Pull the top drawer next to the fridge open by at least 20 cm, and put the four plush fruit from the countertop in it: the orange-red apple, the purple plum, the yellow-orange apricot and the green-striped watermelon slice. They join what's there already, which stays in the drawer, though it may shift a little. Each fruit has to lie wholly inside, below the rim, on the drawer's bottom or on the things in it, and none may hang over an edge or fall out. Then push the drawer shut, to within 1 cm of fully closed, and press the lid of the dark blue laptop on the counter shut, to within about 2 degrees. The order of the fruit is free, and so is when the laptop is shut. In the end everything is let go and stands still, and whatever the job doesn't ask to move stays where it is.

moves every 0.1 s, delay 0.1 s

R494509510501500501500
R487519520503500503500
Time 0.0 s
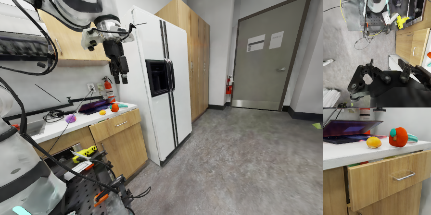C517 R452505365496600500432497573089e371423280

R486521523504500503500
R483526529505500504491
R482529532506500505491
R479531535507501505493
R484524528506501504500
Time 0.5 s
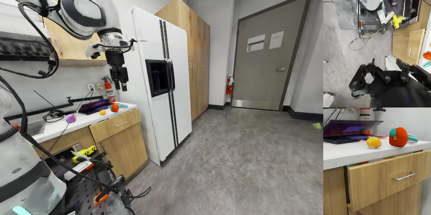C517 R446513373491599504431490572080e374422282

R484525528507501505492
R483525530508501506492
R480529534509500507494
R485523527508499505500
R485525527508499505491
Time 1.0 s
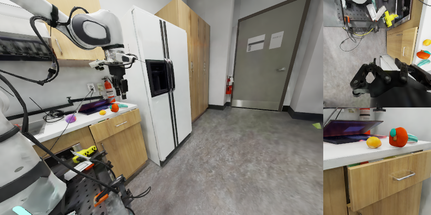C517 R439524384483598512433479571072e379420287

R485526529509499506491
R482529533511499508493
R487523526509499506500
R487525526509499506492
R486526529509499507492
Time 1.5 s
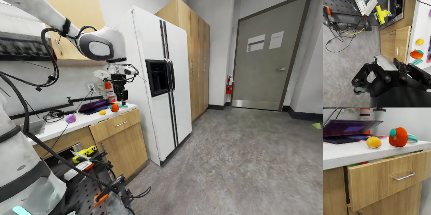C517 R432532394474594521434467568061e385419293

R483529533511499508494
R488524525508499506500
R489526526508499505491
R488526529509499506491
R485528534510499507493
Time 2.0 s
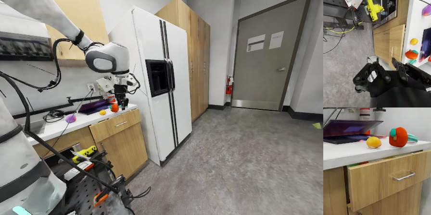C517 R425541403465588531438453563045e392418301

R490523527508500505500
R492524530507500504492
R491525533508500505492
R488528538509499506494
R493523531507499504500
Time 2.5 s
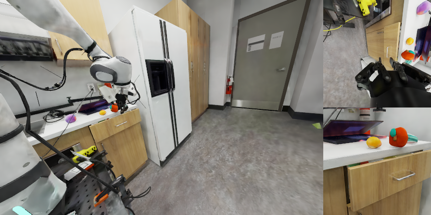C517 R419549411457582538442443558037e397419311

R493526532507499503492
R491527535507500503492
R487530539508500504494
R490525532506500502500
R490527532505499502500
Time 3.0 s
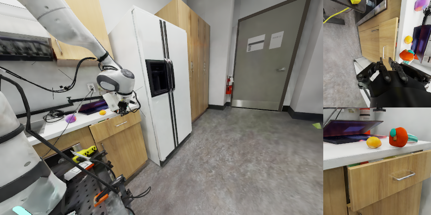C517 R413558420451575544447434553029e402423324

R489527534505499501500
R488527536505500501500
R489524532504500501500
R492523529
R495519525
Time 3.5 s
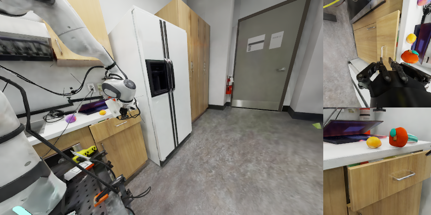C517 R408567429447571547449429549029e405428336

R496516523
R497513520
R498511518
R499509516
R499509514
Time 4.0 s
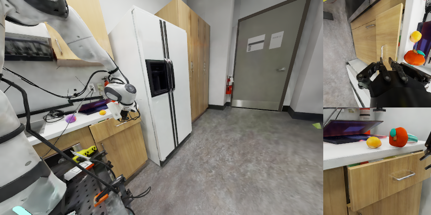C517 R405572435447570547450429549029e407432342

R499508514
R499508513
R500507512
R501505510
R502504508
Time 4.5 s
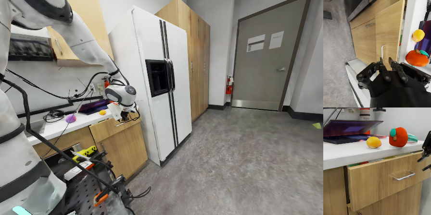C517 R404574437447570547450429549029e407434345

R502502507
R502502507
R501501506
R501501504
R501501502
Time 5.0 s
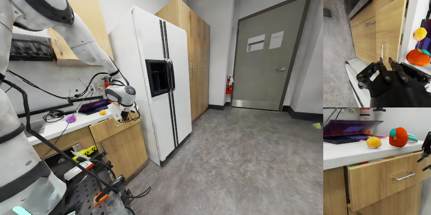C517 R404575439448571548449429548029e407435346

hold
hold
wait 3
R495509505
R490519511
R484530518
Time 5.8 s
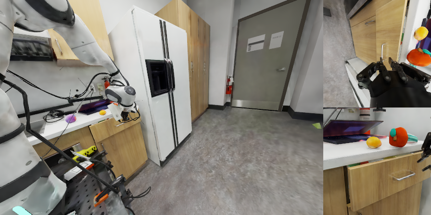C517 R403576440449570549449429548029e407437348

R479537523
R484530519
R485529519
R486526519
R487523519
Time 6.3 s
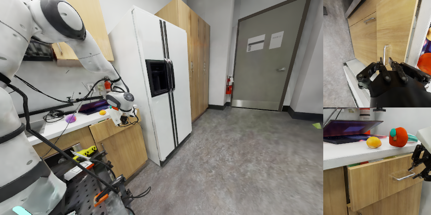C517 R397587446448571548449429549029e407444356

R487522518
R489518515
R492514512
R496508509
R498504506
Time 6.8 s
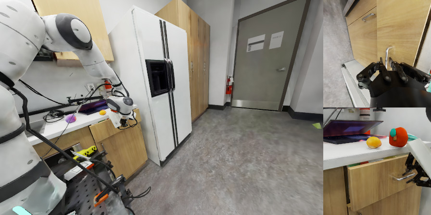C517 R392593450448571548449429549029e407449361

R500500504500500500471
R500499503500500500471
R500499502500500500474
R500499501500500500483
R502500498499500500491
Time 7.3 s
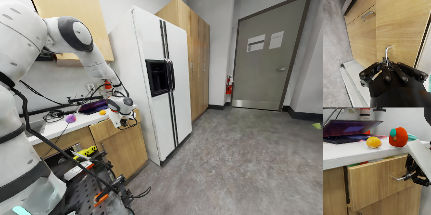C517 R392594452448570548449429548010e408450362

R502500498499500500490
R502500498499500500490
R502500498
R502500498
R502500498
R502500498
R512500489
R522500479
R533500469
R543500459
R551500451
R545500456
R545500456
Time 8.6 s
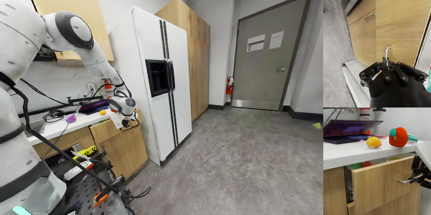C517 R398594446448570549449428548010e410449360

R545500456
R546500455
R539500461
R540500460
R541500458
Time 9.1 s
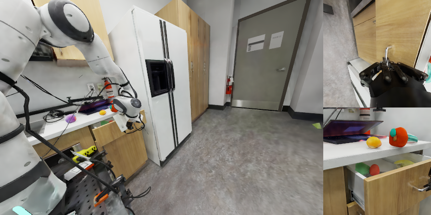C517 R411594434448570549449428548010e415446355

R544500455
R538500461
R539500459
R540500458
R543500455
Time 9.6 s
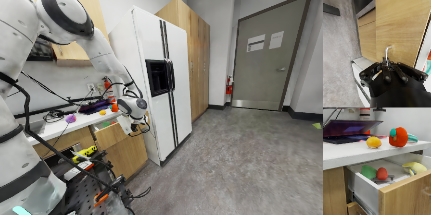C517 R421594425448570549449428548010e419444352

R535500462
R537500460
R538500459
R532500465
R529500466
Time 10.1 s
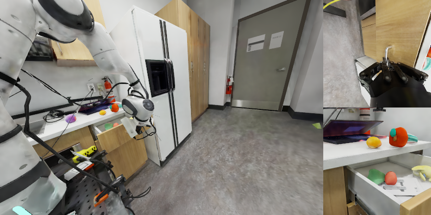C517 R432594415448570549449428548010e424444348

R527500469
R520500475499500499520
R514500480499500499520
R509500485499500499520
R503499488499499500511
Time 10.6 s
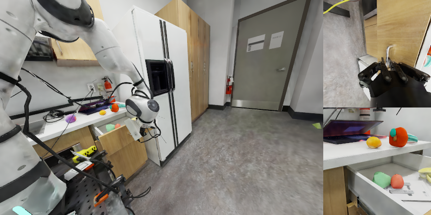C517 R441594408449570550449429548028e427443346

R498499490
R497499491
R496499491
R497498493
R498498494
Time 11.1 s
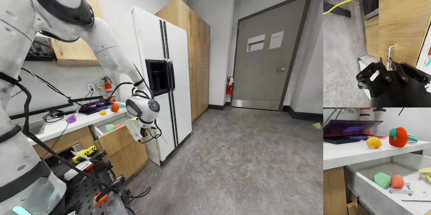C517 R441594407449571549448429548030e427443346

R498498494
R498498494
R498498495
R508482486
R518467478
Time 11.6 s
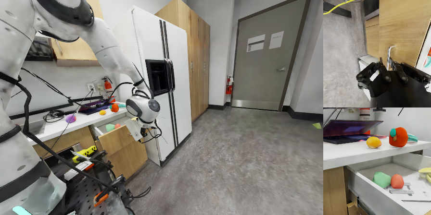C517 R441594407449571548447430547030e427442345

R520445482
R518428492499502500500
R504416513499503500500
R490413528499502499500
R484435525
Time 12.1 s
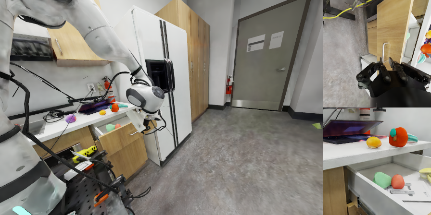C517 R449577403450573546446432549030e422434335

R475442531499501500500
R472447535497501499500
R469448544496501498500
R467446551496502497500
R466445557496502496487
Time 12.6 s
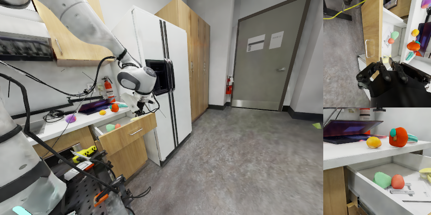C517 R440555416452576543444435551030e410425326

R466446559496502496487
R466448560497502496482
R466450561497502496491
R466451560498502497484
R465452561498503497492
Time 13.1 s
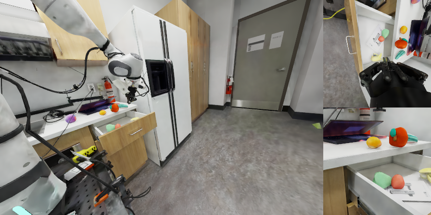C517 R428539433456580539440441554008e403422322

R464452561499503498493
R463452561
R473465546
R485479531
R494492519
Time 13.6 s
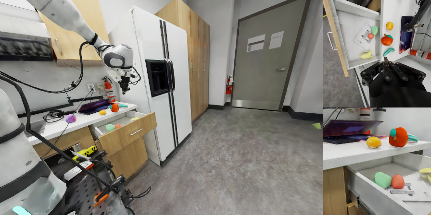C517 R416523450459582539439443555000e399422323

R498498514
R498499513
R498499513
R497499512
R496499509
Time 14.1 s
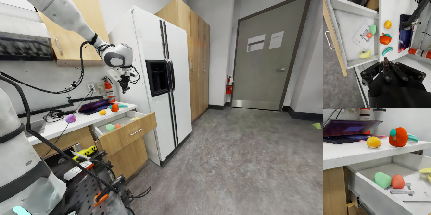C517 R416522452459582540440443556000e400423324

R496499505
R497499502
R498499500
R499499498
R500499498
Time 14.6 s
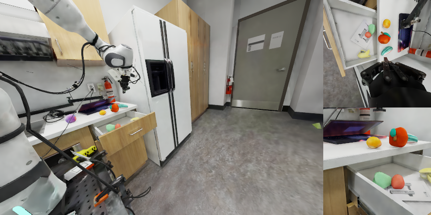C517 R415522454459582539440443556000e400423326

R500499498
R500499498
R500499498
R500499498
R500499498
R499499498
R499499498
R499499498
R498499498
R498499498
R498499498
R498499498
R487496507
R475493516
R472493519
R467491526500500501500
R468491530
R468492535500501501500
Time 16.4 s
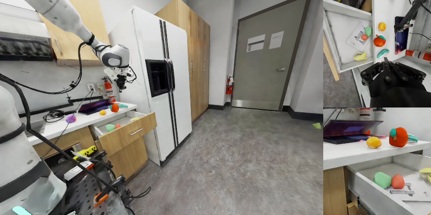C517 R404518458456581538440442555000e398423327

R478497530
R478500533
R477501535500502500500
R472499539
R479501534
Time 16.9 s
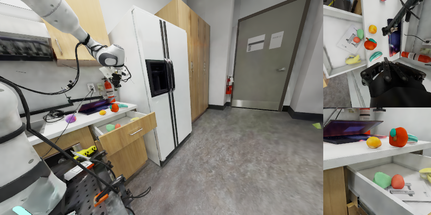C517 R393515464453580538442440555000e397424330

R478501536500501499500
R477500537
R472499541500501500500
R479501535
R477501536
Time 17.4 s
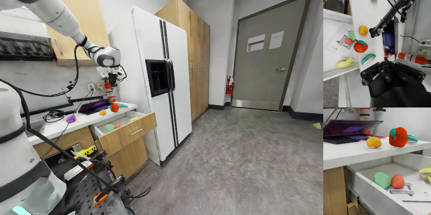C517 R380512474451579537443439555000e396427336

R476501538500501500500
R471499541
R478501536
R476502537501501500500
R475502539501501501500
